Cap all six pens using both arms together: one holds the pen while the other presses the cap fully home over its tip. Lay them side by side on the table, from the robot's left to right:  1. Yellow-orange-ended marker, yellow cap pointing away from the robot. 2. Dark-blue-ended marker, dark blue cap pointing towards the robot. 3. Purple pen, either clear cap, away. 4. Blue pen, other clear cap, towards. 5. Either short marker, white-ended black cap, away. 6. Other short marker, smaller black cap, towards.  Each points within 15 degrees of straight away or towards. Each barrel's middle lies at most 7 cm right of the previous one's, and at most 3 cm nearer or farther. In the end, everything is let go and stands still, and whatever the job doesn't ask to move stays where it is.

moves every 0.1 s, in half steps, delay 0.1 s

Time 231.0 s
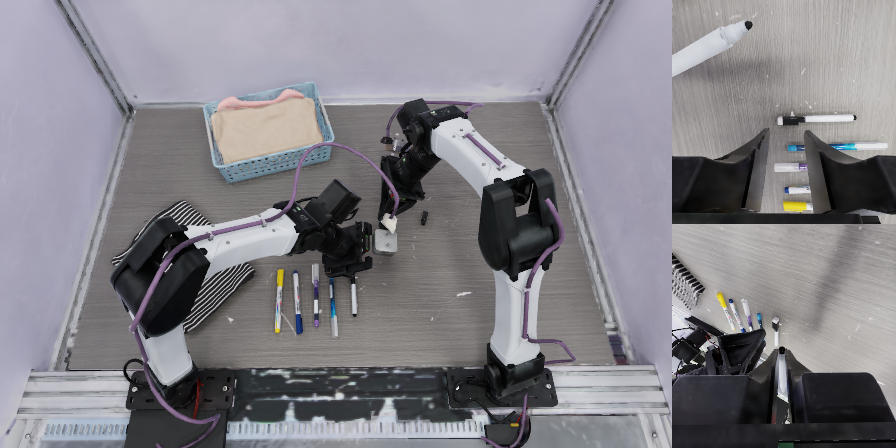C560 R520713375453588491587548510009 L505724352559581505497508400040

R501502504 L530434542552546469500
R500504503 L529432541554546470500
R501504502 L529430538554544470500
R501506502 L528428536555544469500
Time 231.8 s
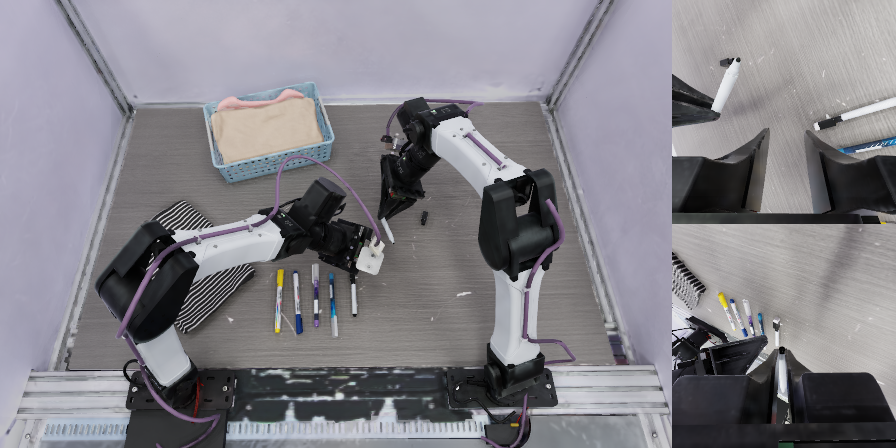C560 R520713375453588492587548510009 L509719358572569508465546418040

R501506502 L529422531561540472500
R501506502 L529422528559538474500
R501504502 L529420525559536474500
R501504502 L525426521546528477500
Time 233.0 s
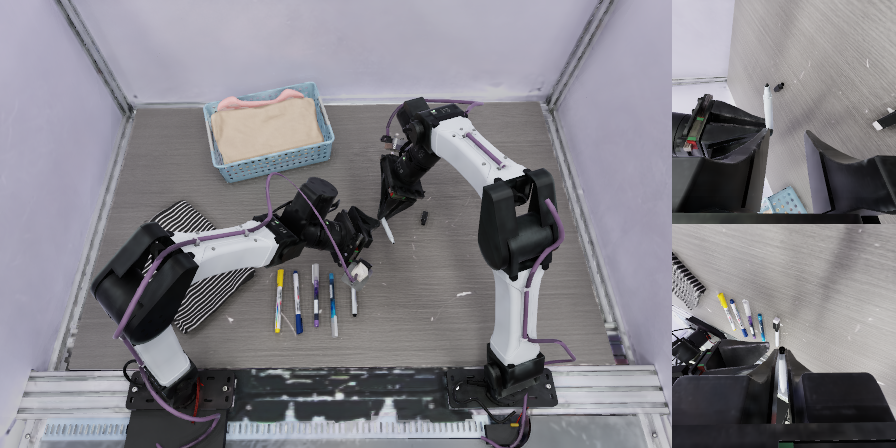C560 R520713375453588492587548510009 L515711364583554511455579459040

L514472507509506489500
L512474505508504491500
L512474505508504491500
L512476505506504492500
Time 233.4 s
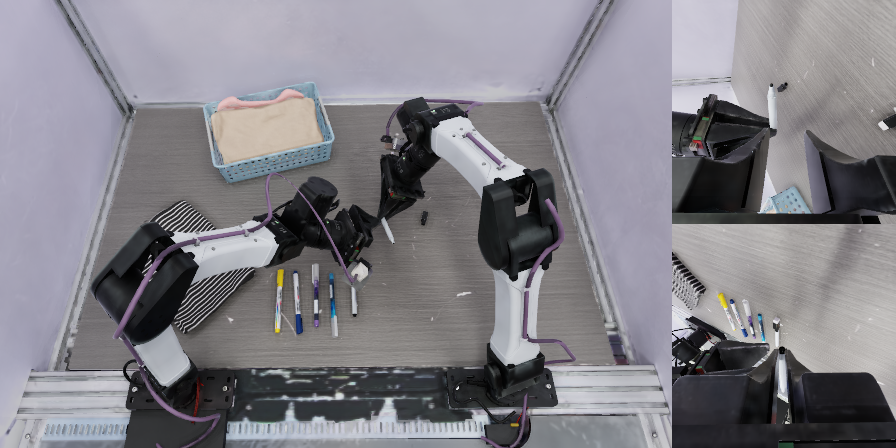C560 R520713375453588492587548510009 L516710364584553512455580460040

L511478504506504492500
L508482504505504493500
L505484503503502495500
L503490503
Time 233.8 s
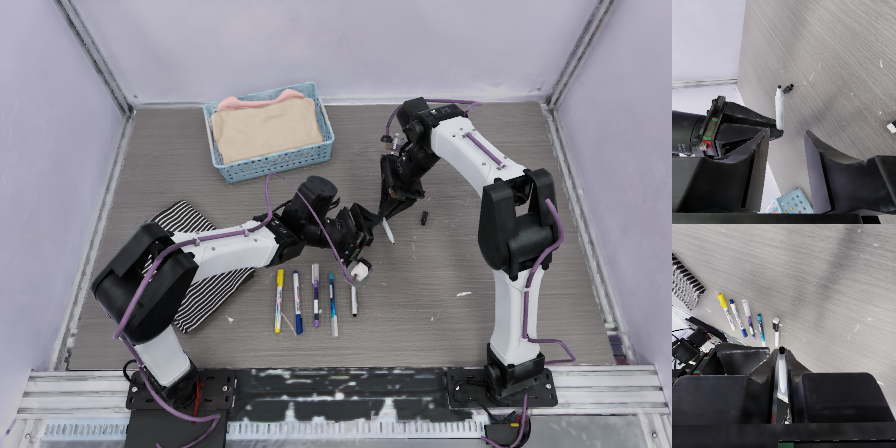C560 R520713375453588492587548510009 L517708364586550512457582463040

L500494503
L500496503
L500496503
L500496503
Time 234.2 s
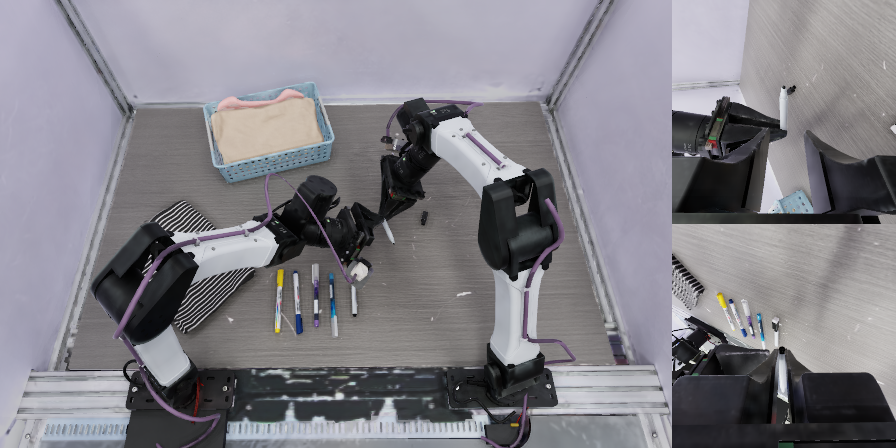C560 R520713375453588491587548510009 L517707364586549511457583463040

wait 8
L507500502
L515506503
L525514505
L534522506
L536530506
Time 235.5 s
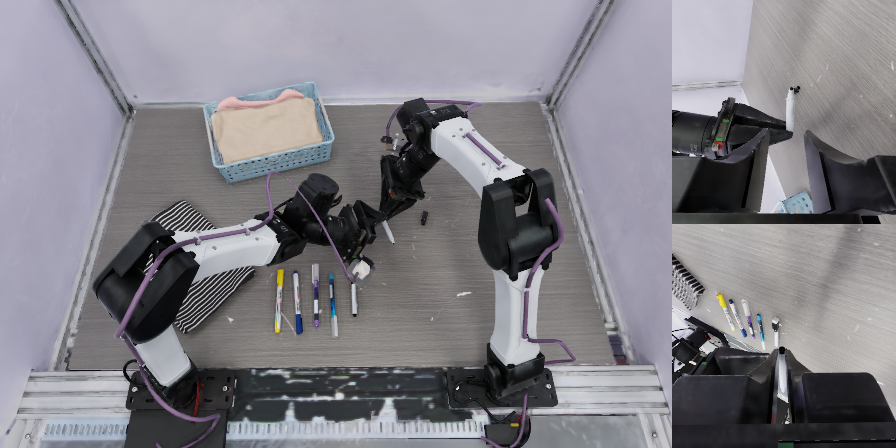C560 R520713375453588491587548510009 L519707365587548511458583464040

L535528507
L522520508498496501494
L514512507500496500494
L507508505500496500495
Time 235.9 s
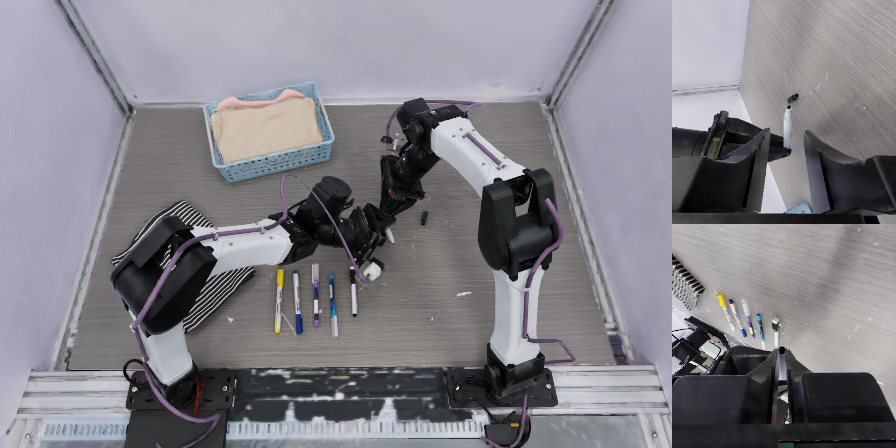C560 R520713375453588491587548510009 L523710365586549510457583464037

L505508503
L504508505
L505510503
L504510502500498500466
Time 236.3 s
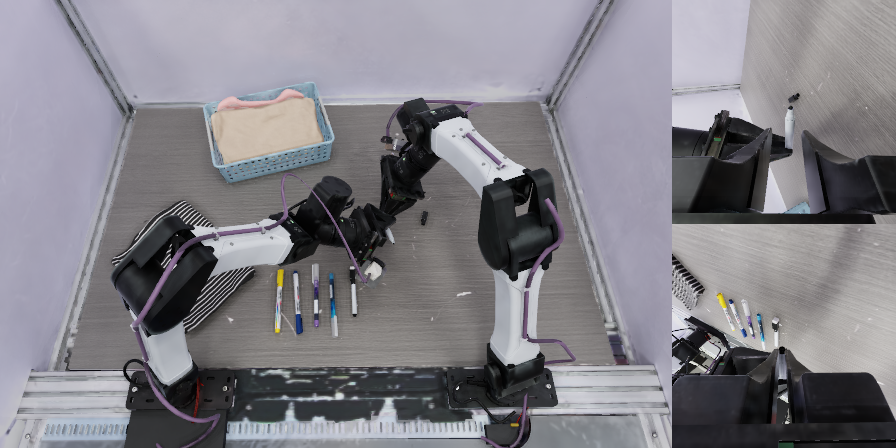C560 R520713375453588491587548510009 L524710366586549511457583464035

L503508500500498500466
L501502502500500500478
L500500500500500500493
L500500500500500500493
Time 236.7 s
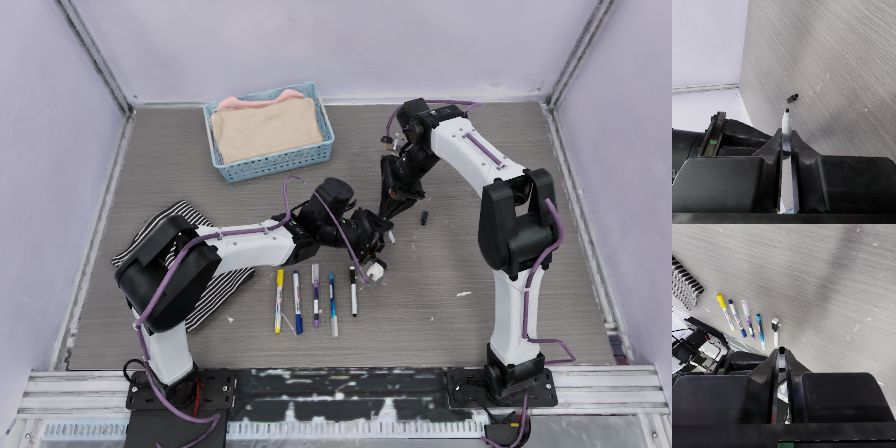C560 R520713375453588492587547510009 L524711366586549511457583464008

L498500501500500500493
R500498500500500500518
R500498500500500500518
R500498500500500500516
hold
R506488500
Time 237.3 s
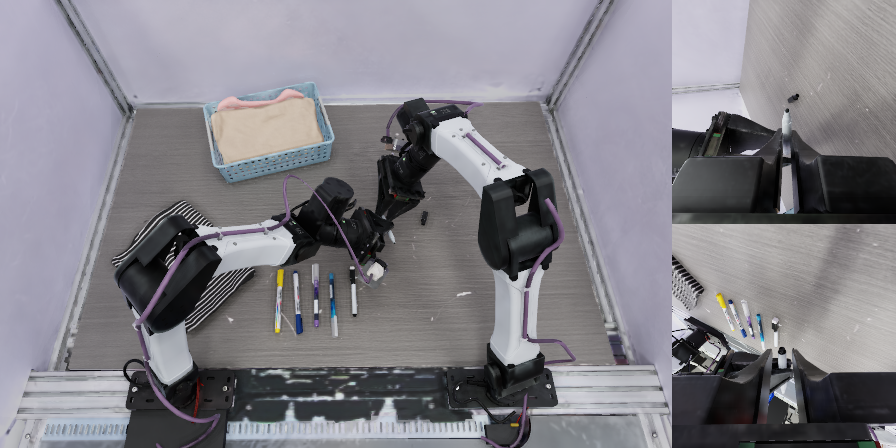C560 R520713375453588492587547510025 L524711366586549511458583464008

R513476502
R526454509
R541430518500502497500
R561432532500510484500 L499506498496498501493
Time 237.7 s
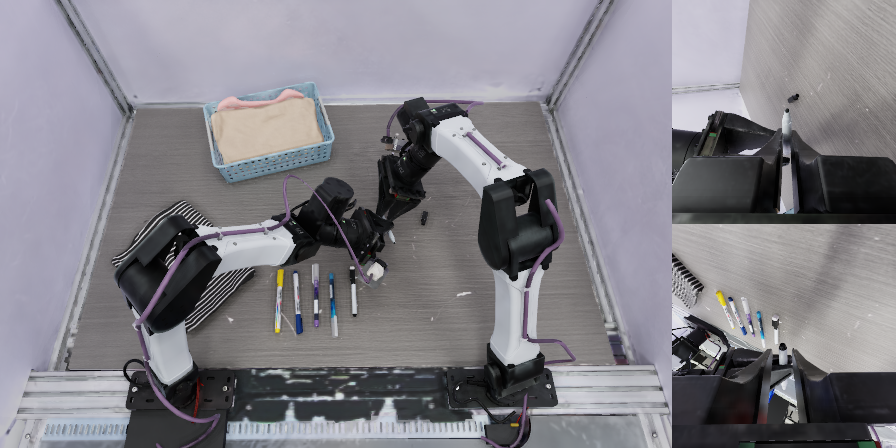C560 R521711375454588491588547510025 L524711366586549511458583464008

R582450538497520471500 L499508498491498502493
R592492535491526458514 L499516496483496504493
R591520530487530451514 L498522494474496506493
R587542531490534448511 L495530488464494510493
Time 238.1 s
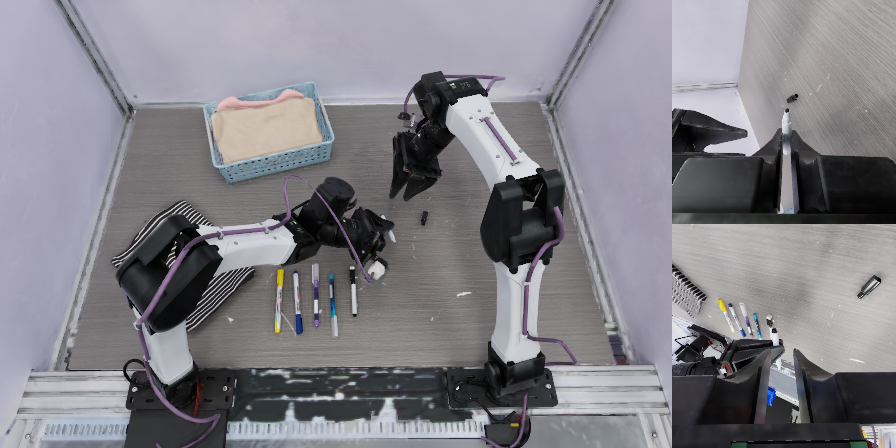C560 R530704382462592496592538504033 L525711366586550511458582461008

R585552536492536447500 L492538481455492512493
R578560536497536450500 L488542473448492513493
R573566540503536453500 L485542470446492514493
R562560536505530462500 L485538473452492512493
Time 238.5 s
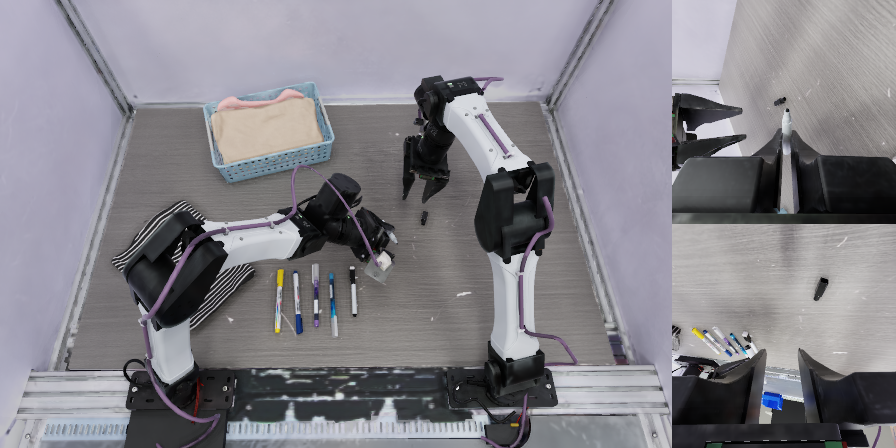C560 R539713386483598495598517489039 L525714365584554506457573447008

R553570531507526468500 L481536471449490511493
R545580525506522474500 L481536469446490514493
R535578517504516481500 L480536467442488515493
R527566516505512488500 L480534464438486516493
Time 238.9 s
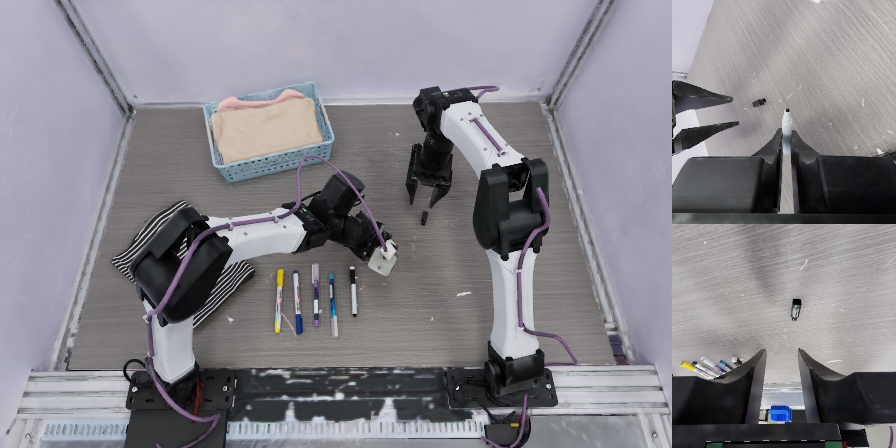C560 R545723388496600497598504480039 L524718363581559500457559431008

R520538520508508491500 L475532458436486517493
R518518519508506494500 L473530455435484519493
R517508517506506495500 L471526454435484519493
R517506511503506495500 L473522452435484519493
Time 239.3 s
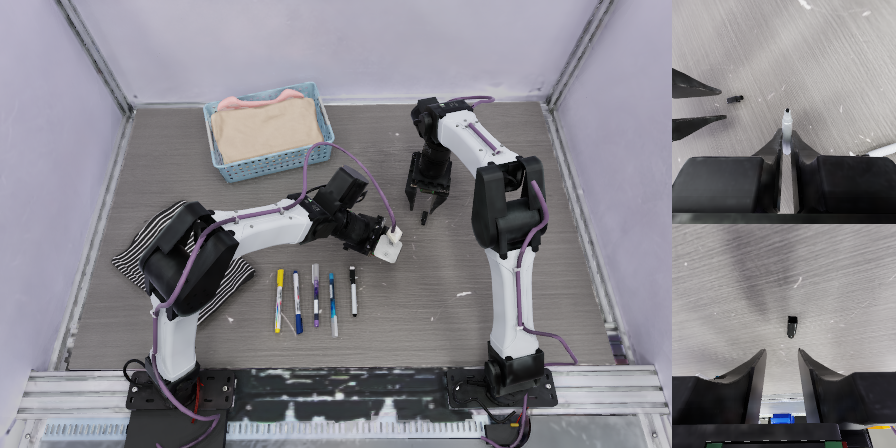C560 R545728389498600498598502478039 L522722361577563491460537416008

R519504507502506493500 L472520451435484519493
R518504506500506494500 L473516449435482519493
R517504504500506494500 L472512448436482520493
R513504502 L472508448436482520493
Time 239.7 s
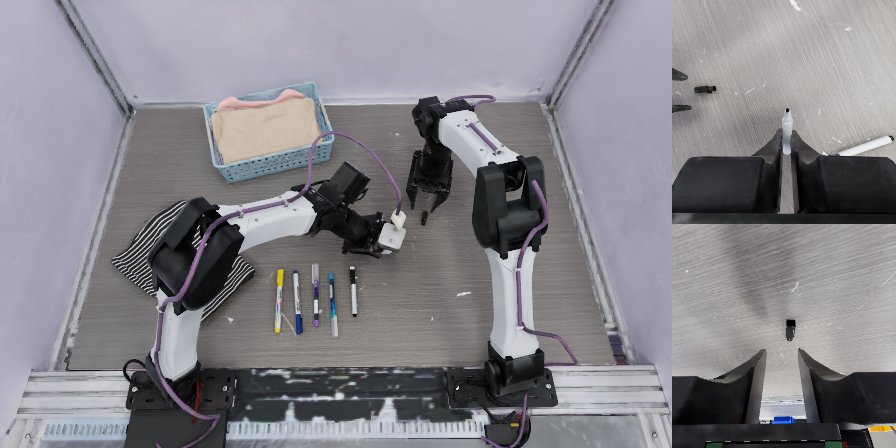C560 R547729390499600499597501477039 L520724357574565482467512406008

R506502500 L472504448436482520493
L472500448436480520493
L472498448434480521493
L472492448434480521493
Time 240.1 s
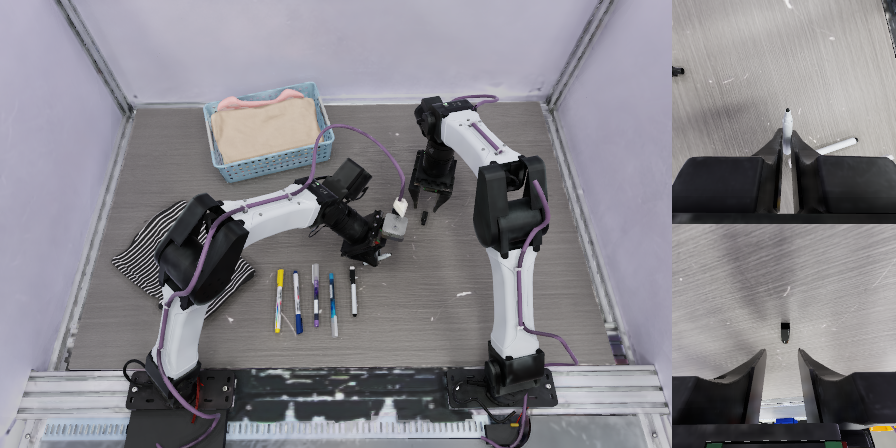C560 R548729390501600500597499475039 L518724353571566474476487404008

L475488448436480523493
L473486447436480523493
L473482447436480523493
L475478448436480523493
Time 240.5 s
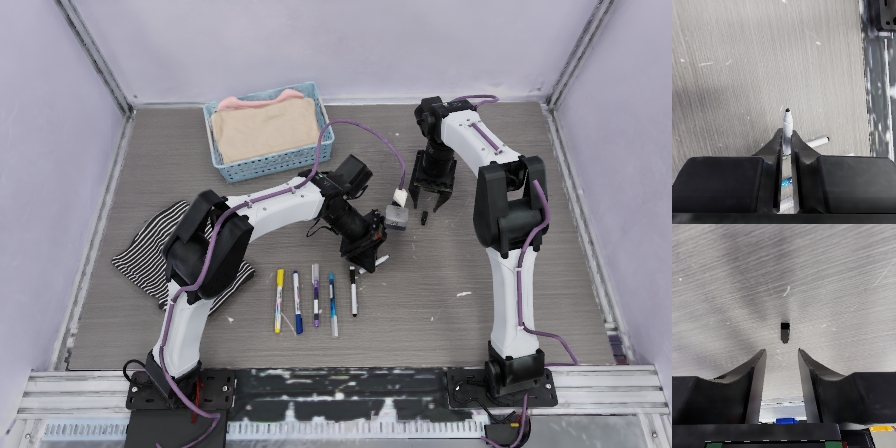C560 R548729390501600500597499475039 L516724349568565466489463408008

L474474451434478524493
L477470451434478524493
L477468451435478526493
L477464451435478526493
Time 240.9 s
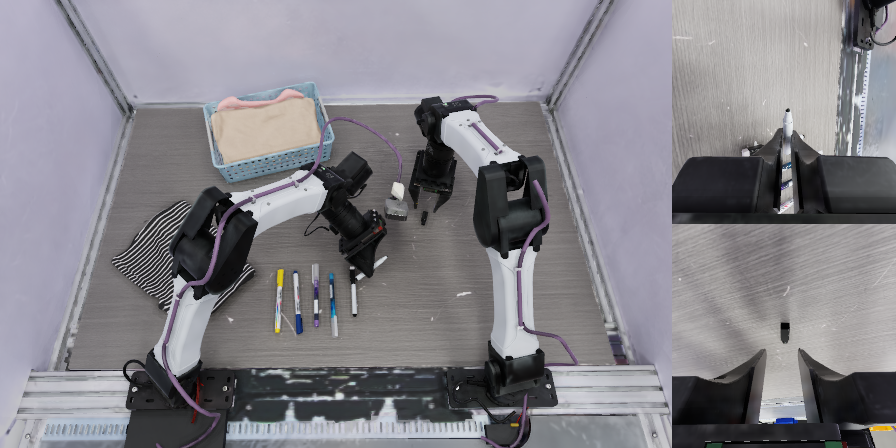C560 R548729390501600500597499475039 L515721346565563458503443418008

L478462453435478526493
L479460457435478526493
L482466463449482520493
L484466466452484517493
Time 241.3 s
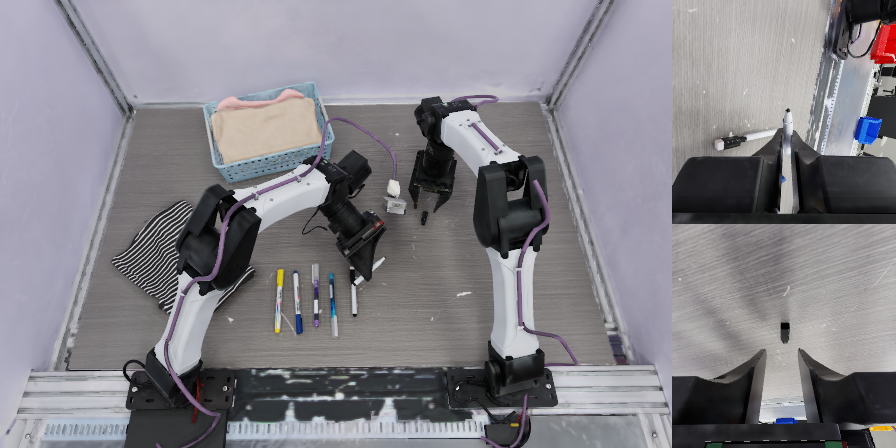C560 R548729390501600500597499475039 L514718343563560451518427434008

L484466466456486516493
L487464469456486516493
L490466472456486516493
L488466473456486516493
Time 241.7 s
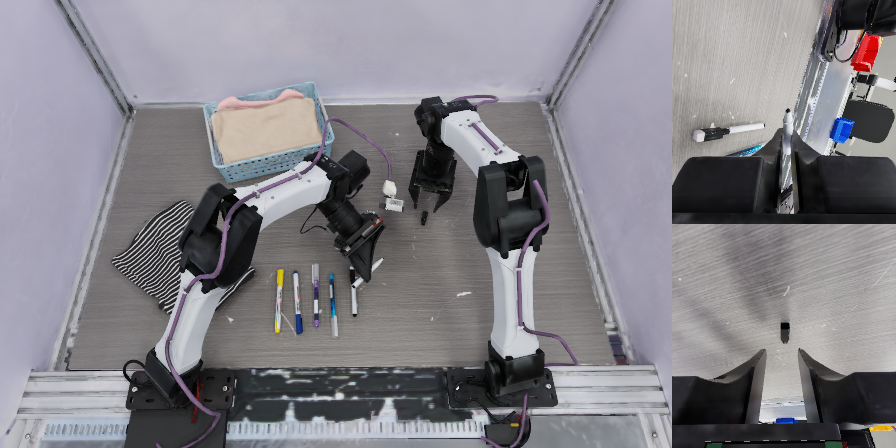C560 R548729390501600500597499475039 L513715341562558447527421445008

L489470475462488511493
L489472478467490510493
L490472479470492507493
L492476481474494506493
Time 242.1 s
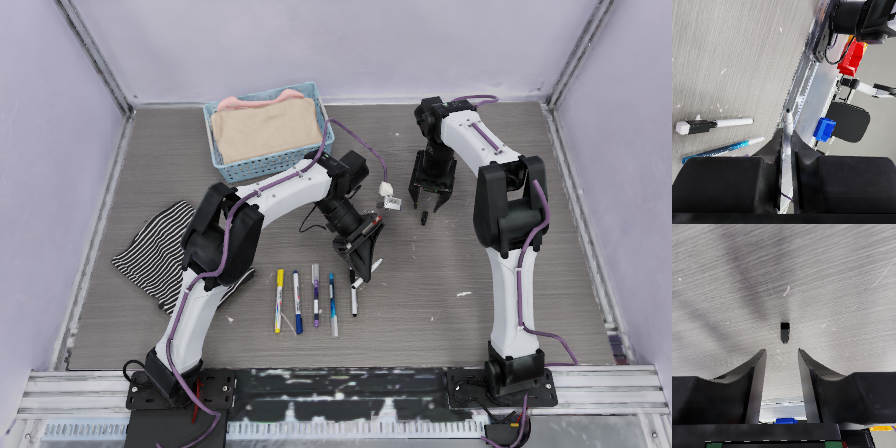C560 R548729390501600500597499475039 L513713340562556444534417455008

L493478482477496504493
L491482484481496503493
L493482485483498501493
L493482485484498500493
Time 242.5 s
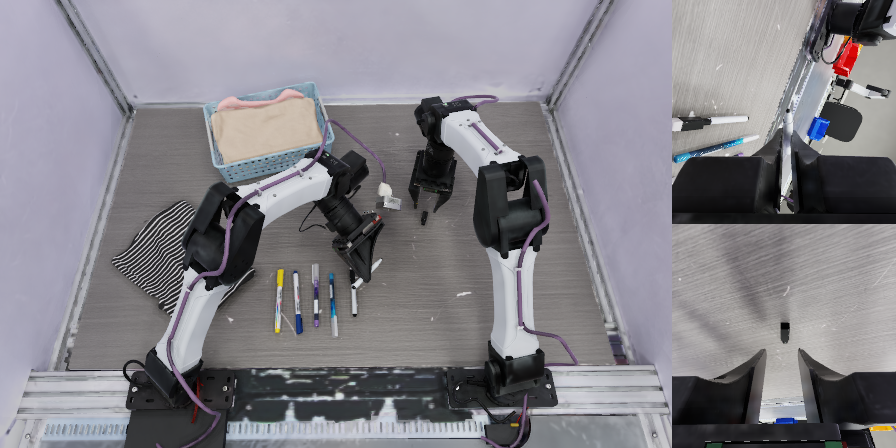C560 R548729390501600500597499475039 L513712339561555443537417459008

L493482485484498500493
L492486488487498500493
L495490491490498501493
L496494493494500500493
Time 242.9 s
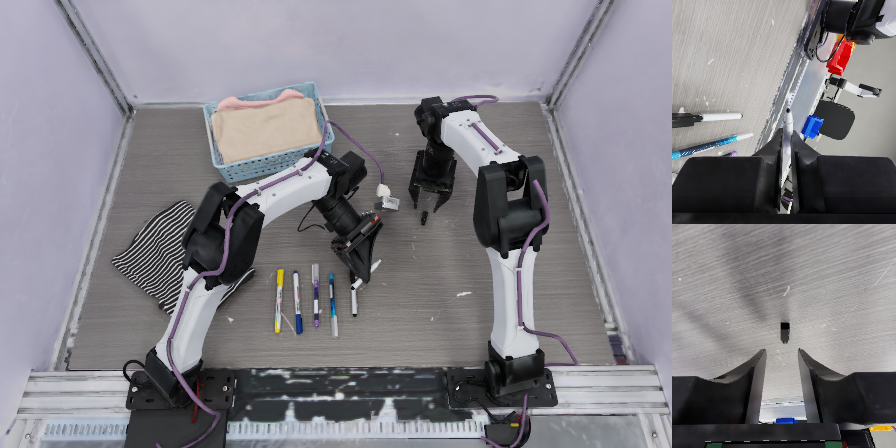C560 R548729390501600500597499475039 L512711338562552441537415463008

L499498496
hold
hold
L500504500
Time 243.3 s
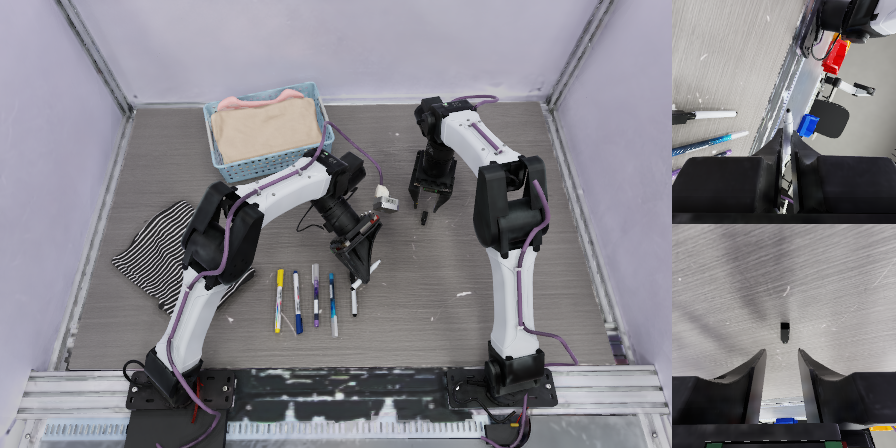C560 R548729390501600500597499475039 L512710338562550440537414466008

L500504500
L500504500
L498504501
L500504500
L500504500
hold
R502512499500502500500
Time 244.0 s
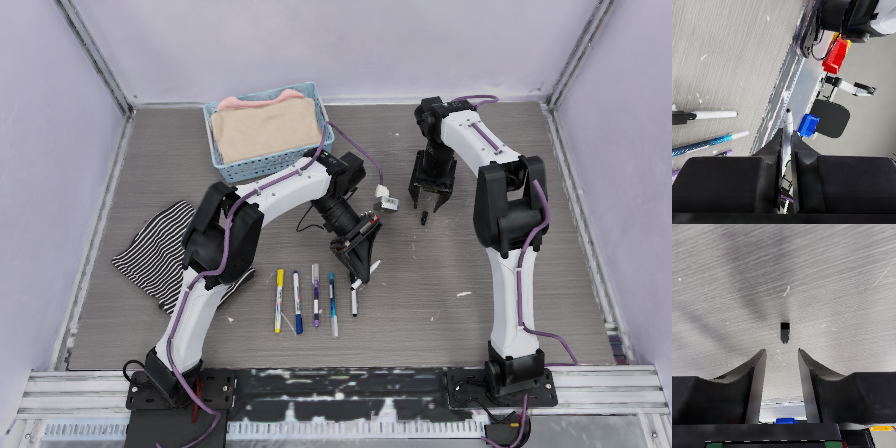C560 R548729390501600500597499475039 L512710338562550440537414466008

R505524496500506500500
R505538496500506500500
R501544504503506500500
R499540514507506502500
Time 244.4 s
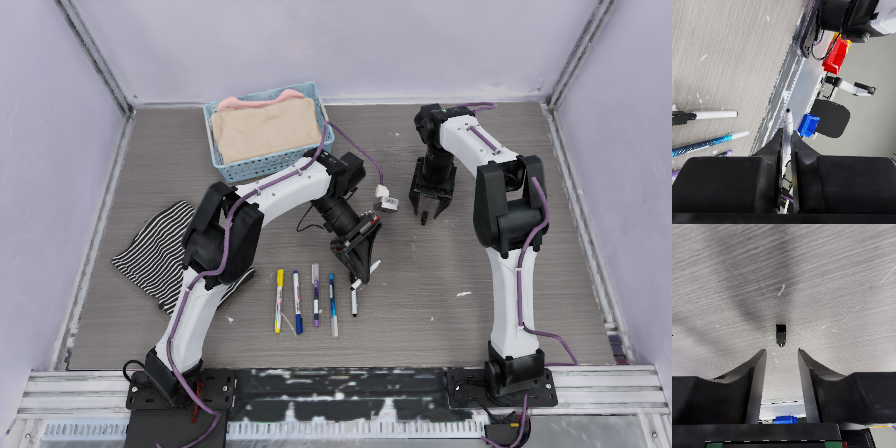C560 R549733388501600496597498475039 L512710338562550440537414465008

R499538517507506502500
R499534517507506502500
R499528517507504502500
R497526515507504502500
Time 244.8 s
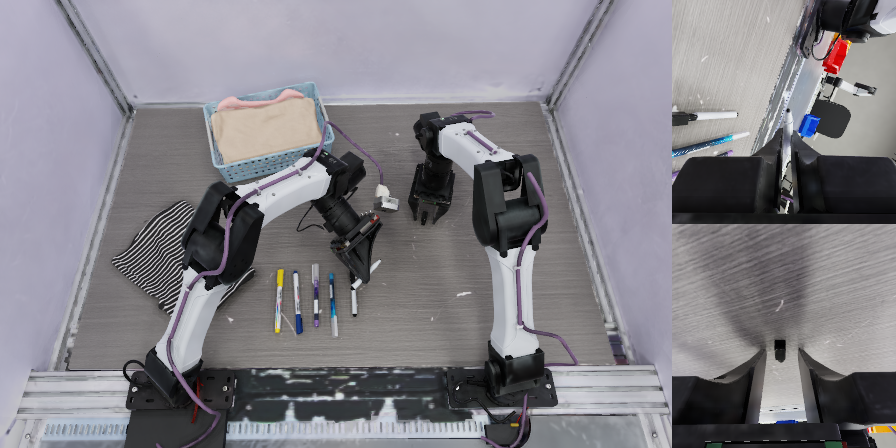C560 R549738388501600497597498474039 L512710338562550440536414465008

R497528515506504500500
R497528515506504500500
R500528516507504499500
R500528516507504499500
